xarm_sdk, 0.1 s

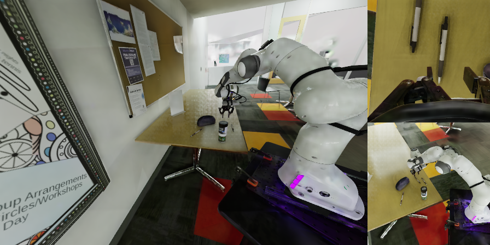R 575 -451 85, 0 0 -100, 73 69 0, 51. Camera 58 556 590, 66 -60 -45, -69 -72 -7
arm.set_servo_cartesian([574.7, -450.8, 84.9, -180.0, -0.2, 133.4])
arm.set_gripper_position(477)

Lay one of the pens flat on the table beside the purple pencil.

arm.set_servo_cartesian([578.3, -452.7, 72.7, -180.0, 0.1, 132.4])
arm.set_gripper_position(470)
